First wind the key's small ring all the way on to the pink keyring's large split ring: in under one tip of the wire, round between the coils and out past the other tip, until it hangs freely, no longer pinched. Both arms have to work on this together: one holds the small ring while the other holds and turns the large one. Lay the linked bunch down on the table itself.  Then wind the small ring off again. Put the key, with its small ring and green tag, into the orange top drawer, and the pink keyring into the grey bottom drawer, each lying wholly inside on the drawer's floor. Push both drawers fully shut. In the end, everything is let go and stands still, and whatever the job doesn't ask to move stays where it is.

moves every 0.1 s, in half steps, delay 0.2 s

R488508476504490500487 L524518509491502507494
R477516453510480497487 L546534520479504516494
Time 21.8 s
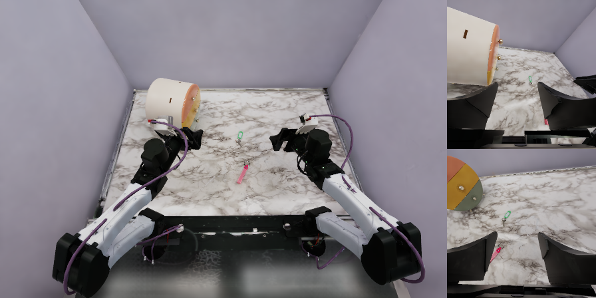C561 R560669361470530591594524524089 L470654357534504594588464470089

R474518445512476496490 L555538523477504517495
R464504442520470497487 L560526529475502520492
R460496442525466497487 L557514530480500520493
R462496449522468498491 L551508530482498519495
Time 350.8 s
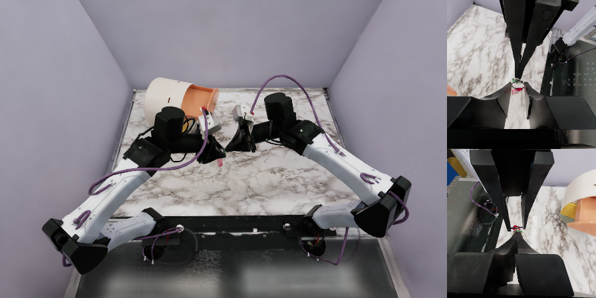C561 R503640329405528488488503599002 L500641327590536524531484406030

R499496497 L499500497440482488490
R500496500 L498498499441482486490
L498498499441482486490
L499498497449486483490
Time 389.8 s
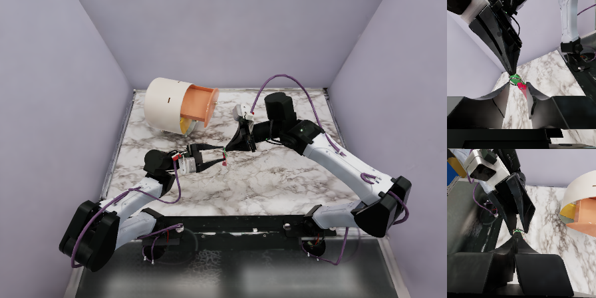C561 R503639329405528488488502599002 L500646326598479504515550415037

L501506503495500502492
L501506503496500500492
L501504503497498501495
L499504504
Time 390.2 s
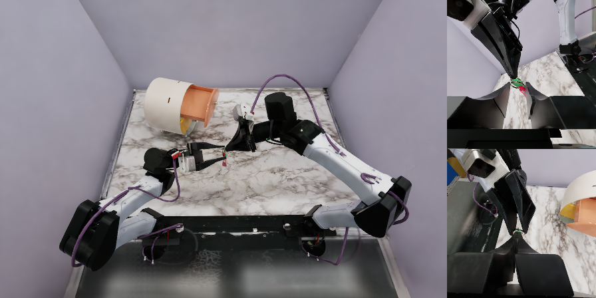C561 R503639329405528488488502599002 L501644326598479502513550415033

L499502504
L499504504
L499504502498498499485
L499504502498498499485
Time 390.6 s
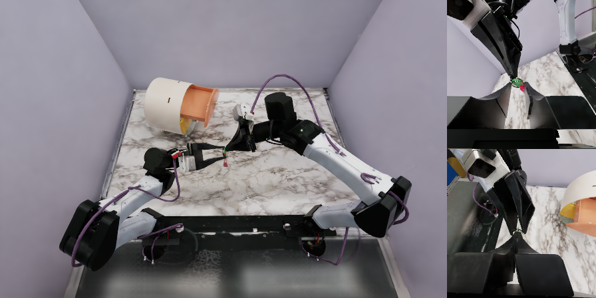C561 R503639329405528488488502599002 L501644326598479502513550414030

L499502502498498499486
hold
hold
hold
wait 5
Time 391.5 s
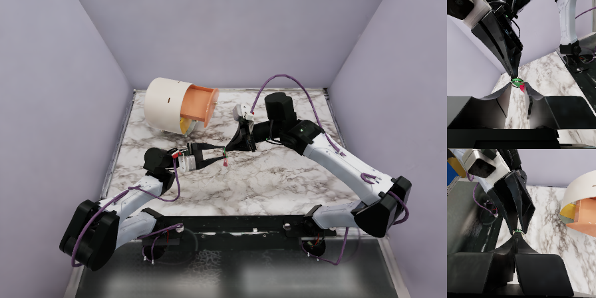C561 R503639329405528488488502599002 L501644327598479503513550414030

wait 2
L501504498
L501504498
L501504498
L501504498
L501504498
L499502497496494516490
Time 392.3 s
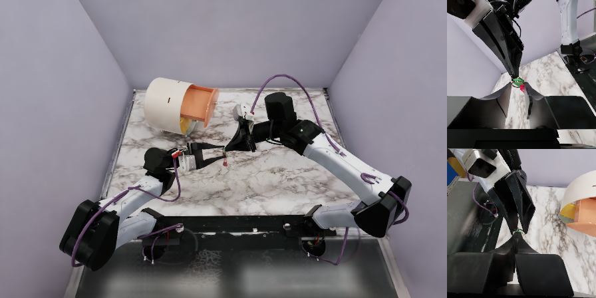C561 R503639329405528488488502599002 L501644327598478504514550414030

L497500497491488529490
L497496497486480542490
L499496502482476549490
L501506509478472554490
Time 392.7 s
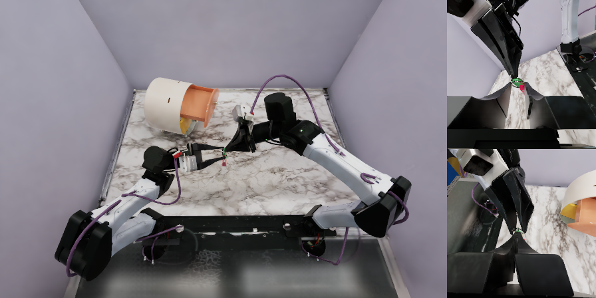C561 R502640328405528488488502599002 L500644326598484507514548414030

L498514510475470555490
R499506502 L497516507476474546490
R497504501 L495516502478480536490
R497504501 L494514504479482526490
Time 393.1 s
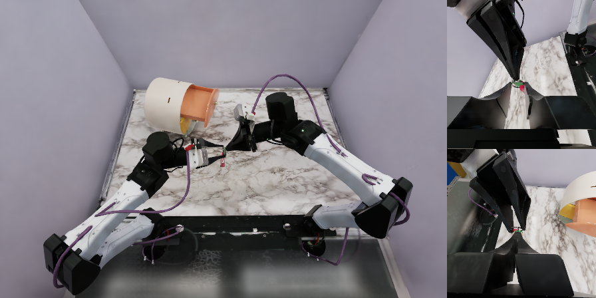C561 R503639329404527488488502599002 L501641326598506521516542411030

R498504499 L496504505480484520490
L497494503473486520490
R499504502 L497494503466488521490
L497494503459488523490
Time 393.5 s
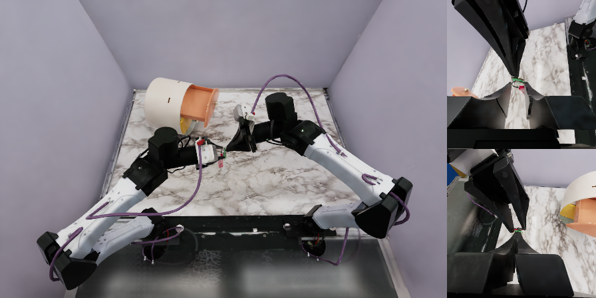C561 R503639328405527488488502599002 L500643326594522528519535408030

L497492503459488523490
L497492501470490516490
L496494500481494510490
L496492499492496503490
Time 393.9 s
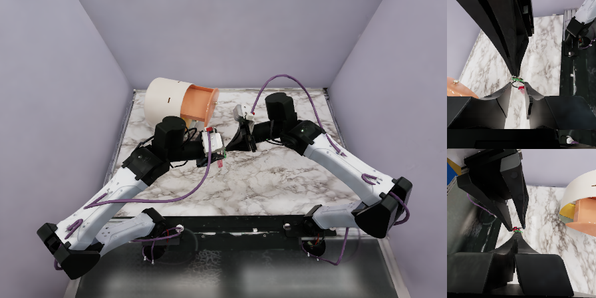C561 R503639329405528489489502599002 L500643326589538527521520404030

L498490499
L501490498
L498488499
L500490500
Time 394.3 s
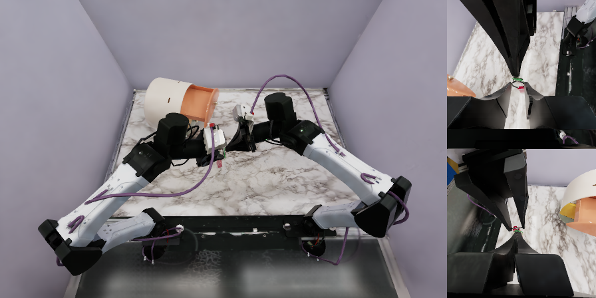C561 R503640329405528488489502599002 L500643326587541527523516404030

L501492498
L503492499
L502494501
L502494501
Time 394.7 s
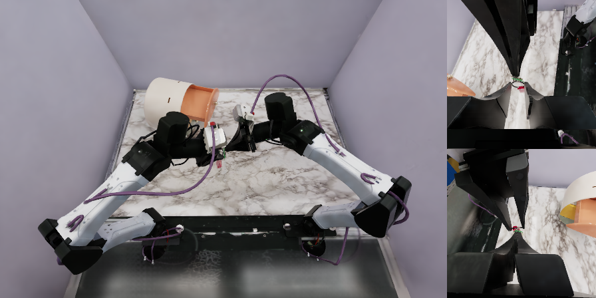C561 R502639329405527488488502599002 L500643326586542527523514404030

L502494501
L502494501
L502494501
L502494501
L502494501
L502494501
L501494503
L501494503489494496490
L500494504474488495490
L500494504462484492490
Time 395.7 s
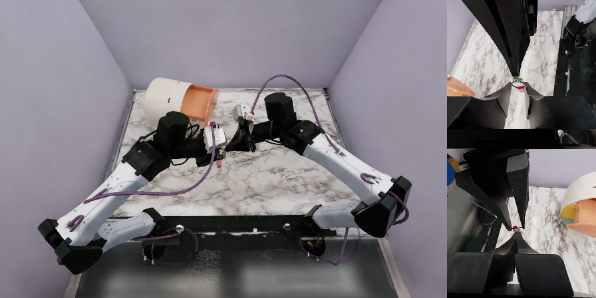C561 R502639328405527488488502599002 L500643326586543527523514404030

L502496507457482490490
L500496506453480489490
L500496506453478489490
L503496499450482485490
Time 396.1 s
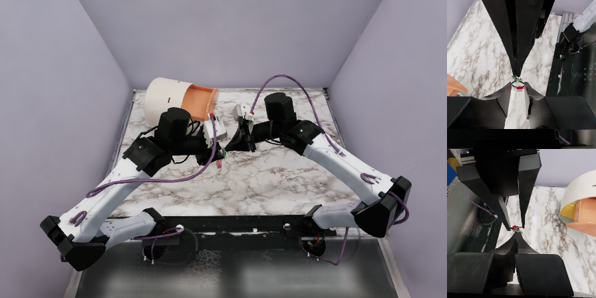C561 R502639329405528488488502599002 L500642327585545527531499405030

L504494495450484485490
L505494493449484483490
L505494493451486483490
L505494491449486483490
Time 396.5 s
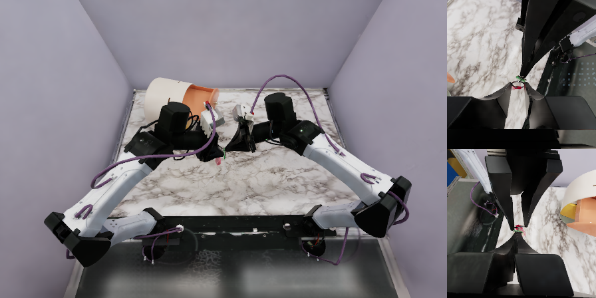C561 R502639329405528488488503599002 L499642329583548528542477412030

L505492491449486483490
L505492491449486483490
L505492491451486483490
L505492491459490478490
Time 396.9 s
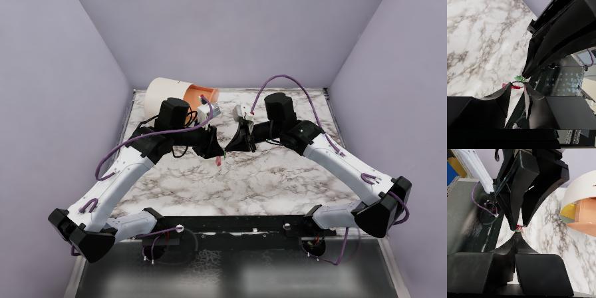C561 R503639329405528488488502599002 L499642329583549525549455425030

L505492493466492472490
L505494493472494468490
L505500493476496467490
L507498492490500464490
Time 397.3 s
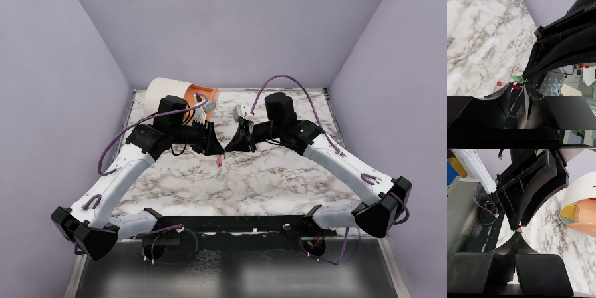C561 R503639328405527488488502599002 L499642329585548523551438441030

L507496494503504463490
L506496496515506461490
R499496504 L508492497520508458490
R499496504 L508492497524508460490
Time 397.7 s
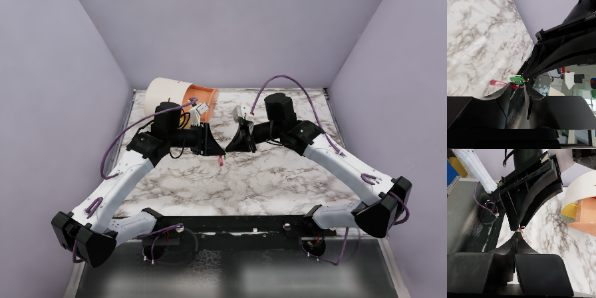C561 R503640328405528488488503599002 L499643329590537523543426448030

R499496502 L508490497524508460490
R497496501 L505488498522506470490
R497496501 L503486497517506479490
R497496501 L503486497513504488490
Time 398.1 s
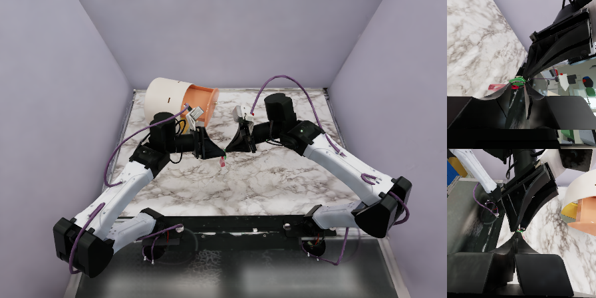C561 R503640328405528488488503599002 L500645329595520524530424443030

R497496503 L501486496512504490490
R497496501 L502490494512506492490
R497496501 L500492494511506493490
R497496501 L500492494510506495490
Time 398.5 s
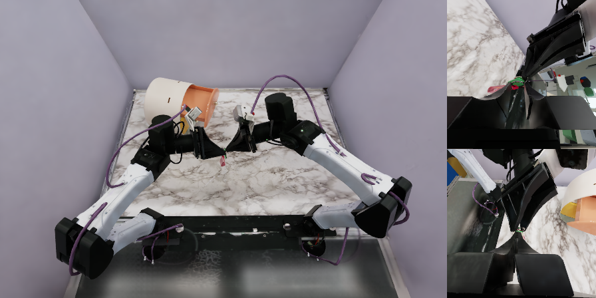C561 R503640329405528488489503599002 L500644329596515525527423442030

R497496501 L500492494508504497490
R497496501 L500494494505504498490
L502494494
L501496496
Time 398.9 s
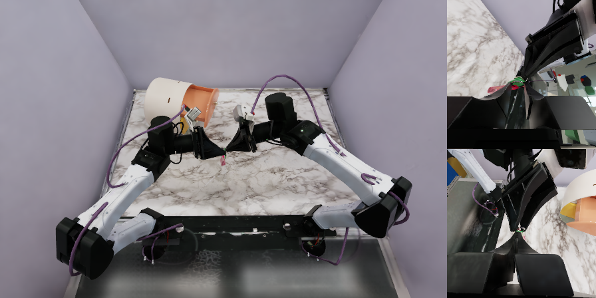C561 R503640329405528488488503599002 L500644329596512524525425439030

L501496496
hold
hold
L499506502
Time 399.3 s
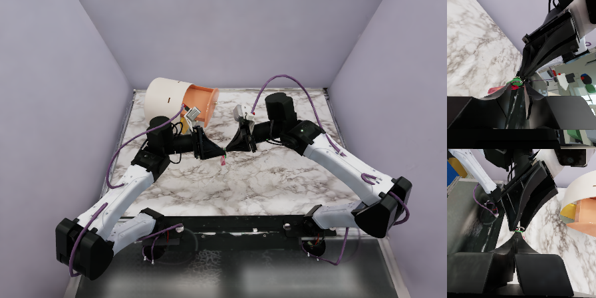C561 R503639329405527488488502599002 L500642329597511523523426437030

L499504502
L499504502
L499504502
L499504504
L499504504
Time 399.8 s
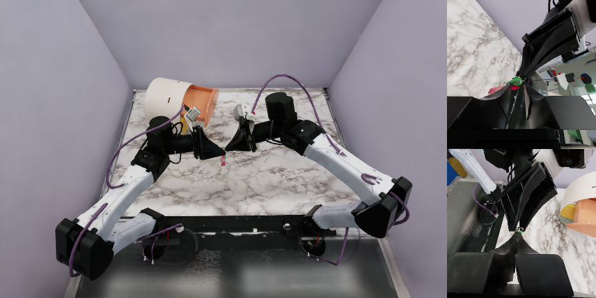C561 R503639329405527488488502599002 L500642329597511523523426437030

hold
R500504500
R500504500
hold
